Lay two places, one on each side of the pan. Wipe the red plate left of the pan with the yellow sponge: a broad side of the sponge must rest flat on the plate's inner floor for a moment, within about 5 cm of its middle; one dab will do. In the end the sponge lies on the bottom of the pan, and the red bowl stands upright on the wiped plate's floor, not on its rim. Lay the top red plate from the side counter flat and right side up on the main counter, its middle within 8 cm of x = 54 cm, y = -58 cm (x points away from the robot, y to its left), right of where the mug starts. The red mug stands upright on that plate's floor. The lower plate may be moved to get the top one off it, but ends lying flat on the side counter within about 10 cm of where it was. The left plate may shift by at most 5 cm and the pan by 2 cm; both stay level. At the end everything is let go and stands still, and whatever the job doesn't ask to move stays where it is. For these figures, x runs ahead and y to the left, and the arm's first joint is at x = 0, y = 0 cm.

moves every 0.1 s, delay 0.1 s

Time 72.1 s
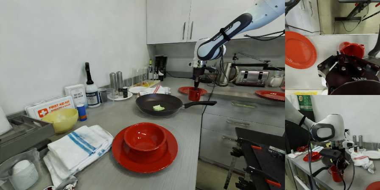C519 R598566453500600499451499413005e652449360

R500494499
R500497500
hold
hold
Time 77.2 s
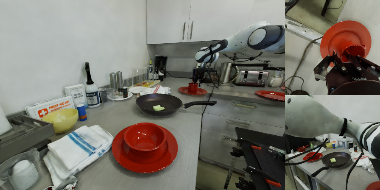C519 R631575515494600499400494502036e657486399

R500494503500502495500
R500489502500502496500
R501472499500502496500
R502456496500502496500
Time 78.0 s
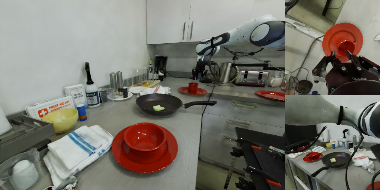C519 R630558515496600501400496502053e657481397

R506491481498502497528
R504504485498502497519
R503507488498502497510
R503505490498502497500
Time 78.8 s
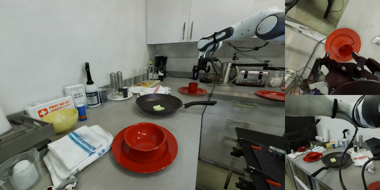C519 R632553510499600499400499504086e657476393

hold
hold
hold
hold
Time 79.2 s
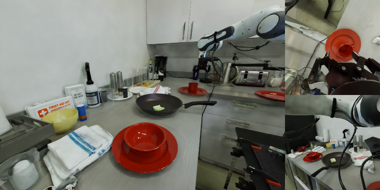C519 R632553510499600499400499504086e657475393

R499501502
R499501502
R499501502
R499501502
R499501502
R499501502
R499501502
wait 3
R500500502
R500499502
R500499502
hold
hold
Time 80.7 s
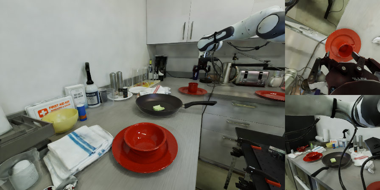C519 R632553510499600499400499504086e657475393

hold
hold
hold
hold
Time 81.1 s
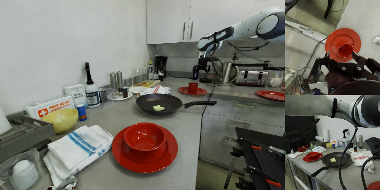C519 R632553510499600499400499504086e657475393

hold
hold
hold
hold
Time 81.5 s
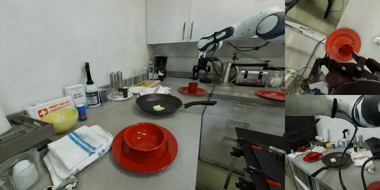C519 R632553510499600499400499504086e657475393

hold
hold
hold
hold
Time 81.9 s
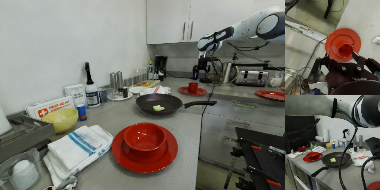C519 R632553510499600499400499504086e657475393

hold
hold
hold
hold
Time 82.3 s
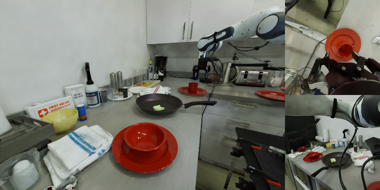C519 R632553510499600499400499504086e657475393

done
